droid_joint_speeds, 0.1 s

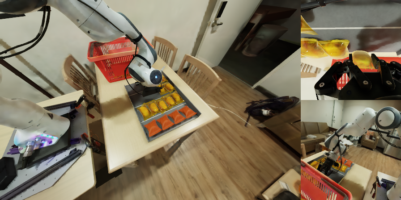R joints 2 41 -4 -109 70 126 -141, 601 122 59, 7 72 -69, -100 9 -1, 52. Camera 385 -421 575, 29 53 -80, 88 -48 -1

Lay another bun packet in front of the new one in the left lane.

[0.00, 0.00, 0.00, 0.00, 0.00, 0.00, 0.00, 0.41]
